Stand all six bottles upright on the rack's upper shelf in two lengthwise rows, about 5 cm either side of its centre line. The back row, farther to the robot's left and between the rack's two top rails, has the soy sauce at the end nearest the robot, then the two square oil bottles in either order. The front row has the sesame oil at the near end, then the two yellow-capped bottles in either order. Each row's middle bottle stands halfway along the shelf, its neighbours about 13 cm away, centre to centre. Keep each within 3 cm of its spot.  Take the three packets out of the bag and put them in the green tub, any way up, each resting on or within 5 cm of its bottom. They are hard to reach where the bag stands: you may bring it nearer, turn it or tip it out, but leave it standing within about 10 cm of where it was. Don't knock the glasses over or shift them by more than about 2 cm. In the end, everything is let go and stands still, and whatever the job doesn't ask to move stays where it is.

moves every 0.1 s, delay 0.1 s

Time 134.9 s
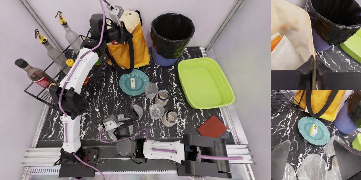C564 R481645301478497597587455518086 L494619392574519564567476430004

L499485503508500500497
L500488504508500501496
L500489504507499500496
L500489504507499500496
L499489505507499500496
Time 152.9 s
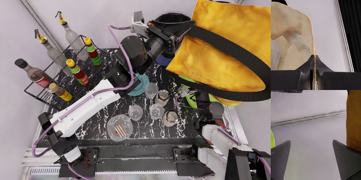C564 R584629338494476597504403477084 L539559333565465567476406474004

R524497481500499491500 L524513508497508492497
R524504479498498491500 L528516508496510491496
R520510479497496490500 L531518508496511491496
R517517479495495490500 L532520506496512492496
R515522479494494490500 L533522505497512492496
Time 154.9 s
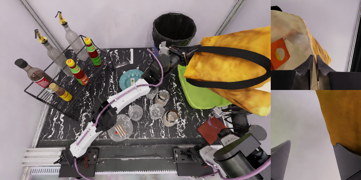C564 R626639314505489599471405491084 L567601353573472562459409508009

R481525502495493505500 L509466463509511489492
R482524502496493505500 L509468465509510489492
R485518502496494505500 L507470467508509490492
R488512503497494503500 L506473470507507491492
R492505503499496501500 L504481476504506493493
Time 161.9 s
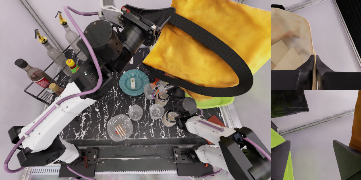C564 R558629342502477597519405477085 L522548331557470576499407464005

L502497497
L502497497
L502497498
L501497498
L501497498
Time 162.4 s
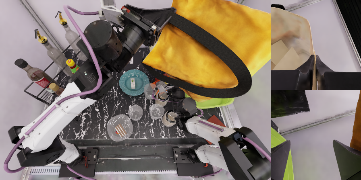C564 R558629342502477597519404477085 L522548331558470575499407463005

L501497499
R496500501500500502500 L498494498501499499496
R491500501500500503500 L495491496501498500496
R483502503499500506500 L490488494501496501496
R477504504499501508500 L485486492501493502496
R467504506498500510500 L479484491501490504496
R463500507499501512500 L473481489501488505496
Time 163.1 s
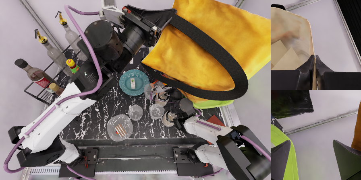C564 R554633342502480598523405480085 L523548330559471576500407464004

R459496506500501513500 L468480488500486506496
R456494504501501514500 L464479487500485506496
R453498504500500514500 L465480487500484507496
R453502503498501513500 L467481487501485507496
R453506504497501513500 L468482487501485507496
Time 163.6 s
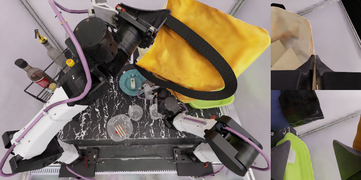C564 R539635342504484599538409483085 L518547328552477582514407466004

R452509503496502513500 L468482487501486507496
R452512503496501511500 L467481488500486507496
R452516502495501510500 L467481489500487507496
R453519501494501509500 L470483491500488506496
R456525500493502509500 L474486493500488506496
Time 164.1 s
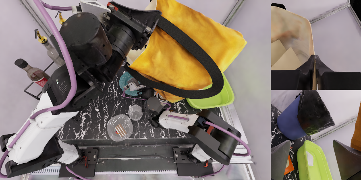C564 R519635342504484599555418485085 L511546326543485589530409470004

R458529499492502507500 L478491496500489507496
R457531497492502506500 L480493497500489507496
R461530496492501504500 L481493497500490506496
R465527496493501504500 L481492496500491504496
R473523495494501502500 L482488495501492501496
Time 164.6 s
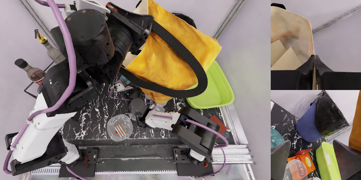C564 R503640341504487599568428488085 L508551328533494594546414479004

R480519496494502500500 L483485494502494498496
R488517498495502497500 L486482492503496497496
R493516499495503495500 L488479491503498496496
R496516500495502494500 L489479490503499495496
R497515500495503494500 L490478490504499495496
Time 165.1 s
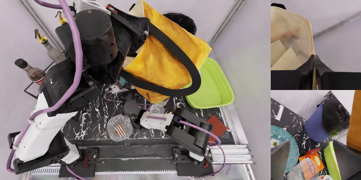C564 R497641339503488599573432490085 L506553329528498596551416483004

R497516500495502494500 L490479489504500495496
R497516500495502494500 L490479490504500495496
R497515500495502493500 L490479490504500494497
R498515500495501493500 L490479491503500494497
R499513500496501493500 L491479492503500494497
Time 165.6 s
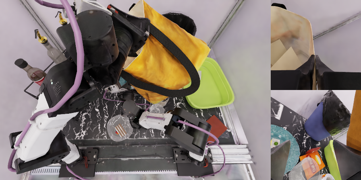C564 R497643339505490599573432489085 L506553329527498596553417483004

R499509500497500495500 L492480493503501493497
R499505500498499497500 L496484496503501493497
R498502500499498497500 L502490498502502494497
R498501501 L504491498502503494497
R498499500 L504491498502503494497
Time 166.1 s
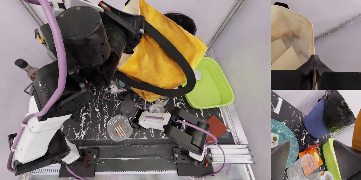C564 R497646339506493600569428490085 L503550327525497597553417483003

R498499500 L504491498502503494497
R498499500 L504491498502502494497
L504491499502502494497
L504491500503501495497
L504491500503501495497
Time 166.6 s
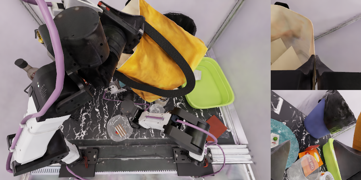C564 R497646339506493600569428491085 L503550327526497597552417483003

L503491501503501495497
L503489501503500495497
L502487501504500495497
L501487501504499494497
L500486501504499494497
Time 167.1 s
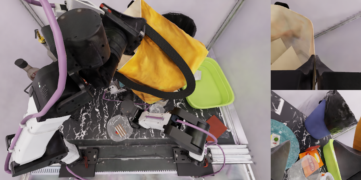C564 R496646339504493600569428492085 L504551327528498596552416483003

R497501497500500502500 L498487501503499494497
R492503494500500504500 L495486501503500495497
R484506489500500507500 L492490501502500496497
R476509486500499510500 L490494502500501497497
R468512483500499513500 L488498503499501499497
R464512484501499515500 L486499503499501500497
R463512485501499516500 L487499503499501500497
R464512486501499517500 L488500502499501501497
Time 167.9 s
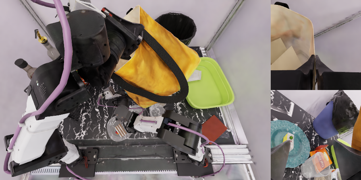C564 R487649334500493600574433495085 L502556327529505596558419487003

R464511488500499517500 L491499501500501502497
R463511489500498516500 L494499500500502503497
R464509492500497516500 L496498499501502504497
R465509493499496515500 L497498499502502505497
R466509495499495514500 L499496499504502505497
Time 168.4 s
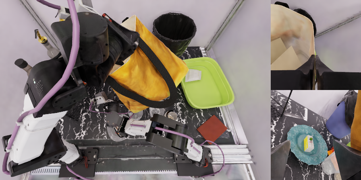C564 R474652329497491600585447498085 L500563328529514595565425492003

R467508497498494513500 L500494499505502506497
R468509498498493512500 L501494499506501506497
R467511498497491511500 L502496499506500507497
R466512498497490510500 L505499499506500508497
R466513498497489510500 L505499500506499509497
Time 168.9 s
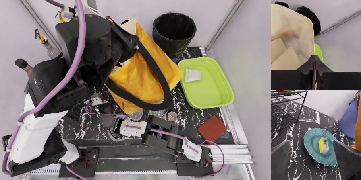C564 R464653328493491599592461503085 L500566327529517594571430490003

R467513496498488509500 L507499501506498509497
R467513495498488509500 L507499504507497508497
R468512485498488509500 L511502514507498509497
R467510476498489509500 L516505523507498509497
R474507466499490508500 L519507534508500508497
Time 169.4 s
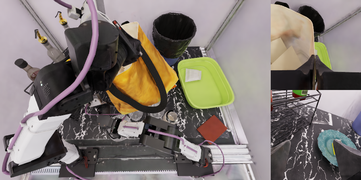C564 R457655327484491598595471513085 L501567326529518594577438488003

R481505461499492506500 L522509543508500507497
R493504461500494504500 L519508551508501505497
R505505462499497501500 L516506552508502504497
R518499467499499499500 L511504549508503504497
R525487470500501499500 L507501545509504504497
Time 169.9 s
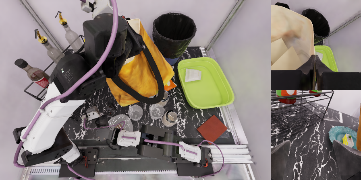C564 R452659313474491596594474523085 L503573338527518595581443488003

R532475475501502499500 L504498540509505504497
R535470479501503499500 L502497538510506504497
R537473483501503496500 L503499537509506505497
R538477486500503493500 L505502538508506506497
R538480489499503491500 L506504537508506506497
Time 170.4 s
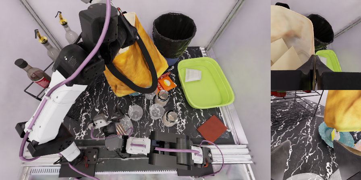C564 R464653304475491596593470521085 L498575349528517595583446486003

R538481490499503489500 L507503537508506506497
R535484491499503488500 L508498533509506504497
R533488492498503487500 L508492530510506502497
R525494493498502487500 L508485524511506501497
R520498494498502488500 L508480519512506500497
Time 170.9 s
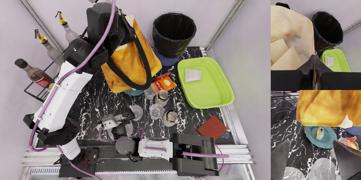C564 R478645302478493597591464518085 L497584360529523593586450486003

R511501495499501490500 L507475514513505499497
R506505496499500492500 L506473511513504499497
R503506496499500493500 L506474510513503499497
R503505497499500494500 L505476509512503500497
R502504497499500495500 L505477509512503500497
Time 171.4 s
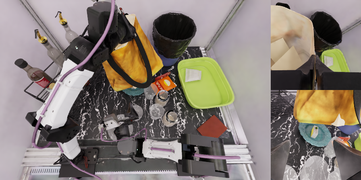C564 R481644302479495598589459517085 L497584361531522592585449483003

R502503497499500496500 L504478509511502501497
R502502497499500497500 L504478509511502500497
R502500498 L503478509511501499497
L502480507509501498497
L502481505508500497497
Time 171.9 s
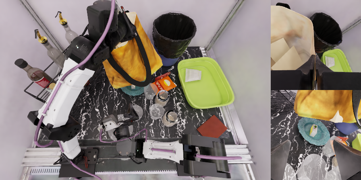C564 R481645301478496597587454518085 L498583363533520592586453480003

L504481504508500496497
L504480503507500495497
L505480503507500494497
L505480503507500494497
L504481502507500494497
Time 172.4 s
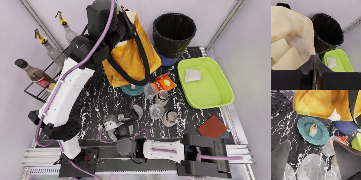C564 R482645301478497598587455518085 L497583363533520592587455479003

L504482502506500494497
L504482502506500494497
L506486507506501494497
L507491511507502495497
L509496518507503496497
L511502525507504496497
L512507532508505497497
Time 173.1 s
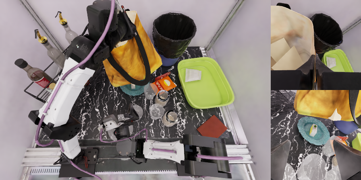C564 R482645301478497598588455518085 L498583364534519592586454478003

L512511536508505499497
L512512538509505500497
L512511536510506501497
L512507532512507501497
L513500528513509501497
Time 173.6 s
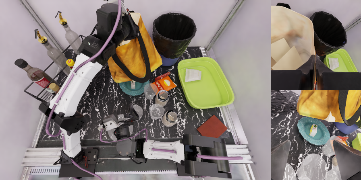C564 R482645301478497598588455518085 L502593374539521590586456473003

L512494525515509501497
L512492523515509501497
L510489521515508501497
L507485518515507500497
L505476513515505498497
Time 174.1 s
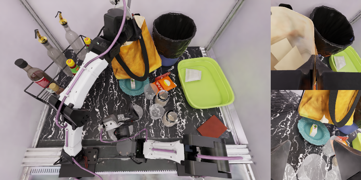C564 R482645301478496598588456518085 L505603381545522587586462465003

L502467508515503496497
L498460506515502495497
L497458505516501494497
L497459505515501494497
L497460505515501495497
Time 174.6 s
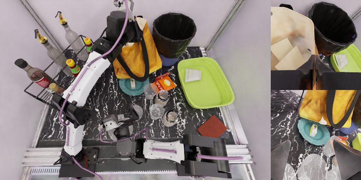C564 R482645301478496598588456518085 L507605383548522585585464462003

L497462504514501495497
L497463503513500495497
L499464503512500494497
L501464501512500494497
L503464500512500493497
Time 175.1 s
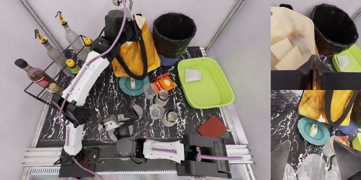C564 R482645301478496598588456518085 L505605384548521585585466461003

L503464500511500493497
L503465500511500493497
L503466503511502492497
L502467506511503492497
L501469509511505492497
L500470512511505492497
L498472515511505493497
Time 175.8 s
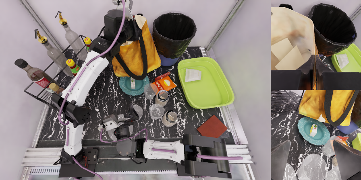C564 R482645301478496598588456518085 L505604384550520584584465458003

L498479517510505494497
L501488519509506495497
L505500521507507496497
L509509522506508497497
L512515522505509497497
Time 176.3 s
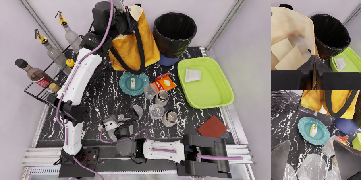C564 R482645301478496598588456518085 L501595385554513583581465453003

L513517520505509498497
L514514519506509498497
L513509518508509499497
L511506518509508499497
L510506517509507500497
